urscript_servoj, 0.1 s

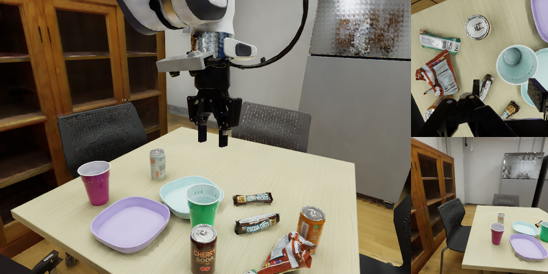R joints -11 -1 -5 -131 -9 124 12, 458 -160 278, -13 -9 -99, 40 91 -14, 60. Camera -14 -329 481, 87 34 -36, 38 -93 2
servoj([-0.1882, -0.0120, -0.0941, -2.2869, -0.1645, 2.1639, 0.2072])
rq_move(80)

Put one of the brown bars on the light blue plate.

servoj([-0.2463, 0.2432, -0.1355, -2.1202, -0.0450, 2.3010, 0.2601])
rq_move(81)
